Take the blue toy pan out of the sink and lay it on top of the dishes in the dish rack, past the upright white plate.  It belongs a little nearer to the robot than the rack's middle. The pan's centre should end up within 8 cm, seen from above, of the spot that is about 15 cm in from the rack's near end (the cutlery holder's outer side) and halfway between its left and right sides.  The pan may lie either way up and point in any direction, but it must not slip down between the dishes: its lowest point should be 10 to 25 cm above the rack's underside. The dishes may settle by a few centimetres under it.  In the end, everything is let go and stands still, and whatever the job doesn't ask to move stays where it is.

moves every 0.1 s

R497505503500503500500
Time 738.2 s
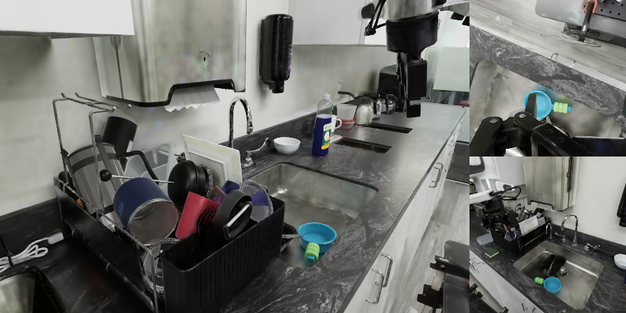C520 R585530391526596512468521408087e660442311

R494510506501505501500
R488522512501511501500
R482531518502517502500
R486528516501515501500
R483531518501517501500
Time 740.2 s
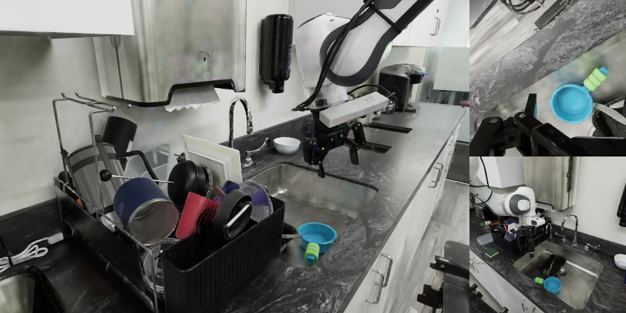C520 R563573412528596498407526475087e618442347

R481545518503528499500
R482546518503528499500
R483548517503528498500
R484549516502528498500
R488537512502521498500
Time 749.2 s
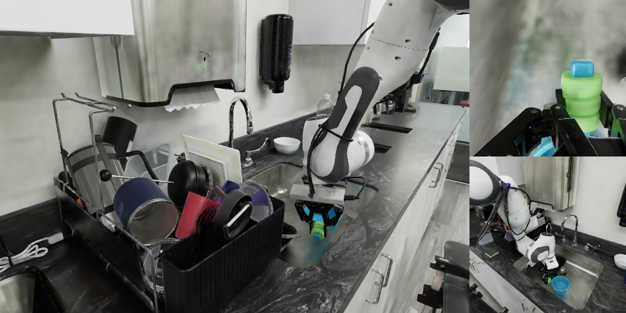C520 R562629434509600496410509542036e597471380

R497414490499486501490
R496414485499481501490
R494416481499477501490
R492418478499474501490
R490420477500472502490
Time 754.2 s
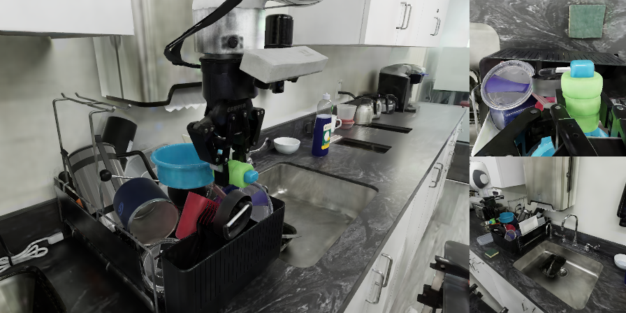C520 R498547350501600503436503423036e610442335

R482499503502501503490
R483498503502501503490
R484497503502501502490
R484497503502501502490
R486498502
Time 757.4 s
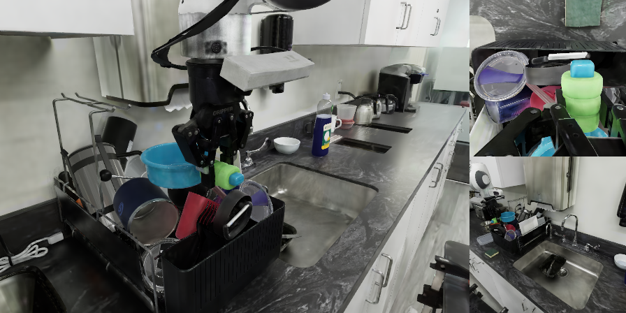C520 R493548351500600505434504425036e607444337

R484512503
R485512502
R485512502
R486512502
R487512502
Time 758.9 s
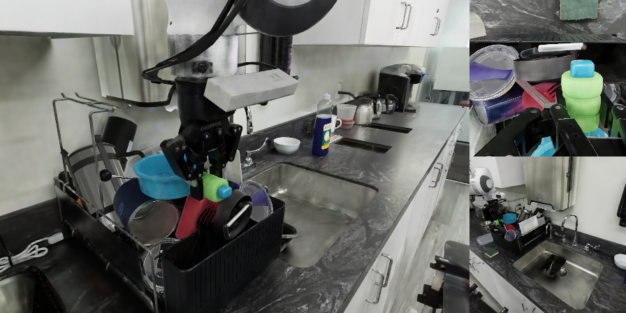C520 R488554352499600504433503426036e601446340

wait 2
R502500499
R502500500
R502500500
R502500500
R502500500
R502500500
R502500500
R502500500
R502500500
hold
R502500500
R502500500
hold
R502499500500500500540
R502499500500500500540
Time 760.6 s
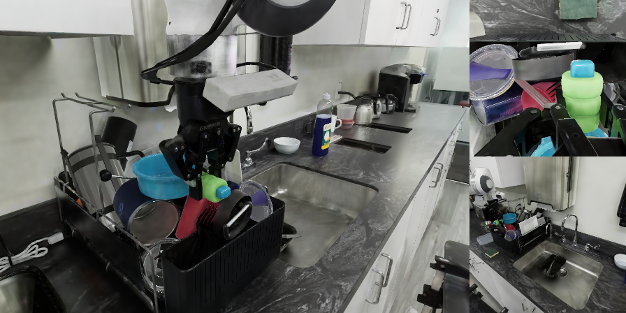C520 R488554352499600504433502426039e601447340

R502498500500500500540
R501497500500500500540
R501496500500500500535
R501496500500500500527
R501492500500500500519
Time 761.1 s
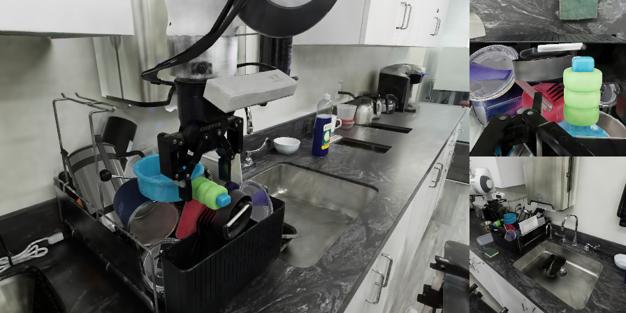C520 R488554352499600504433503426081e602446340

R501488500500500500510
R501478500
R502469499
R504456497
R505446495
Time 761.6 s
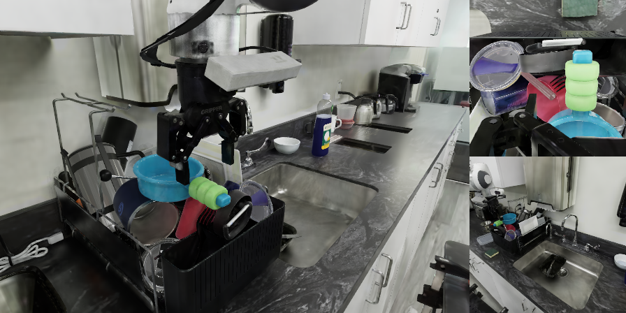C520 R489546353498600506432504426087e604445338

R506444491
R507447488
R507459487497498499500
R505471488497498499500
R503484491497498499500
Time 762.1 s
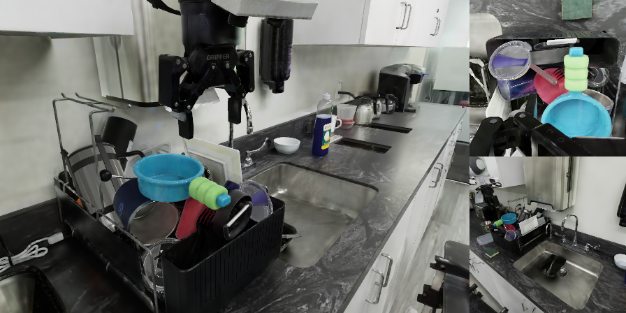C520 R491530351498600508431504427087e610442334

R501492493497498499500
R499497493496498499500
R499498494496498499500
R499498494496498498500
R499498494497497498500
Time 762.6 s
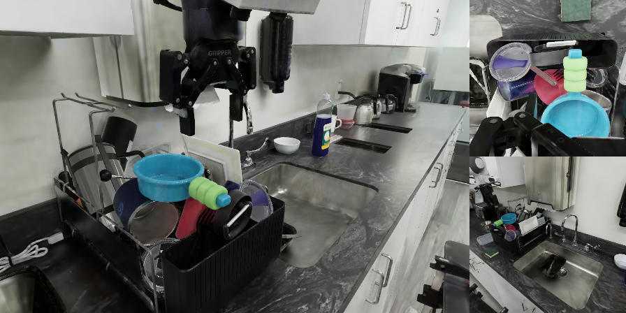C520 R492530350498600507432504427087e611442334

R498497495497498499500
R497498497
R497499499
R498501501
R498501501
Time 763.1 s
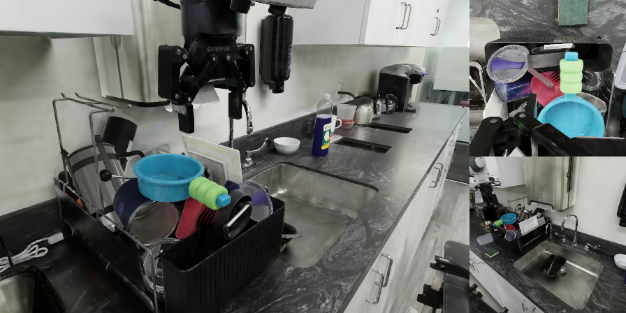C520 R491529349499600504433502426087e610442334

R499501501
hold
hold
hold
hold
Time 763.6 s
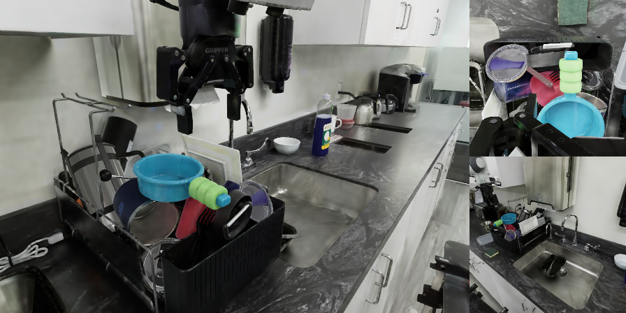C520 R491529349499600504433502426087e610442335

hold
hold
hold
hold
hold
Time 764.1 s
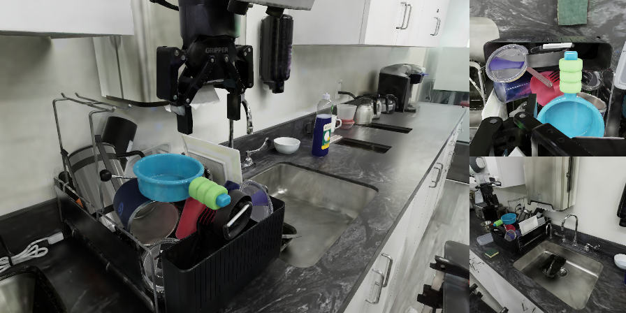C520 R491529349499600504433502426087e610442335

hold
hold
hold
hold
hold
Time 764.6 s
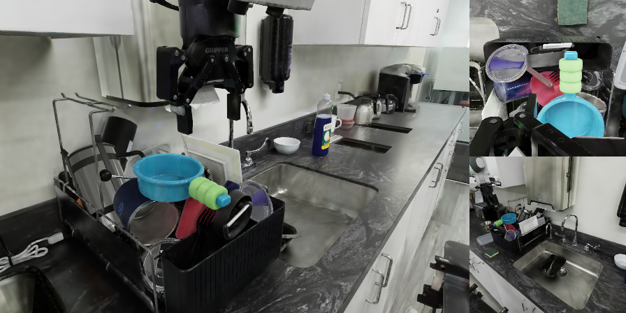C520 R491529349499600504433502426087e610442335

done
